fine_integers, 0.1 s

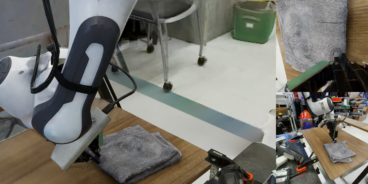R 581 23 24, -6 -57 -82, 10 81 -58, 9. Camera -50 534 630, 62 -63 -47, -72 -70 0
58146,2311,2420,-1750,-29608,9395,915

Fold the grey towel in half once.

57813,2489,2363,-1597,-29625,9245,0
